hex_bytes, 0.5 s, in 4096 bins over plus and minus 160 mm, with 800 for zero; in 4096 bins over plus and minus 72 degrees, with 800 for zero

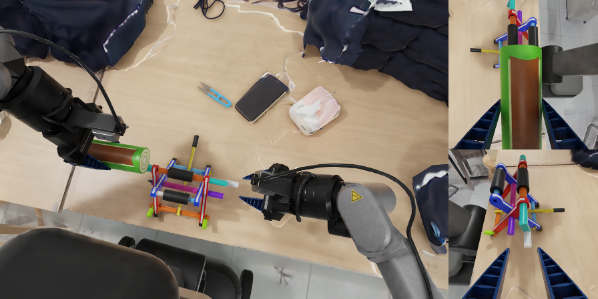R 53 761 78, -73 67 14, 20 0 98, 41. L -244 668 141, 40 87 -30, -20 -24 -95, 56. Camera 911, 0 98 22, 100 0 0

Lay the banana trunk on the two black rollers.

80080080080080080094DC9B8D07C189C79A831D8D
